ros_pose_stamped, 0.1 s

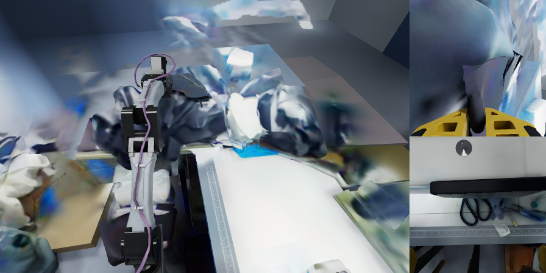R 272 -201 321, 47 1 -88, -1 -100 -2, 93. L 98 837 153, 11 79 -61, 26 57 78, 9. Camera 135 -2 701, 11 67 -73, 99 -17 0
right_pose: {position: {x: 0.2724, y: -0.2014, z: 0.3212}, orientation: {x: -0.970, y: 0.006, z: -0.242, w: 0.008}}
right_gripper: {position: 0.0930}
left_pose: {position: {x: 0.0984, y: 0.8371, z: 0.1532}, orientation: {x: -0.143, y: -0.885, z: -0.442, w: 0.007}}
left_gripper: {position: 0.0086}

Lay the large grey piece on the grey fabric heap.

right_pose: {position: {x: 0.2723, y: -0.2014, z: 0.3213}, orientation: {x: -0.970, y: 0.006, z: -0.242, w: 0.008}}
left_pose: {position: {x: 0.0852, y: 0.8248, z: 0.1433}, orientation: {x: -0.133, y: -0.904, z: -0.406, w: 0.009}}
left_gripper: {position: 0.0000}
